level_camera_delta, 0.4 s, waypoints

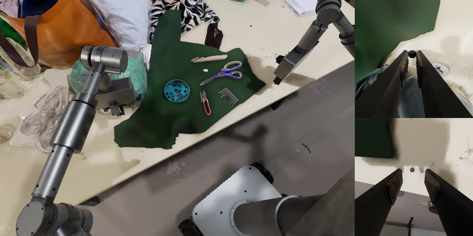R 414 708 501, 0 100 0, 73 0 69, 36. L -213 708 352, 1 100 -1, -97 1 -24, 12. Base. Camera 750, 0 91 42, 100 0 0

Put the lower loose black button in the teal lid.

R500499499500500500499 L607477502508490503495 B500500501
